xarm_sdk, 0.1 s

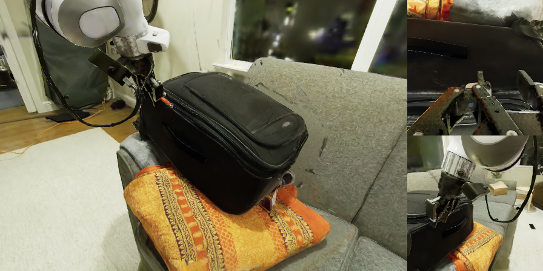R 628 242 389, 33 25 -91, -7 97 24, 44. Camera 325 -311 593, 61 63 -47, 73 -68 4
arm.set_servo_cartesian([628.1, 242.0, 389.2, 165.0, 19.9, 178.9])
arm.set_gripper_position(420)

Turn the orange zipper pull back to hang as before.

arm.set_servo_cartesian([629.8, 239.4, 387.4, 165.2, 20.0, 179.0])
arm.set_gripper_position(421)
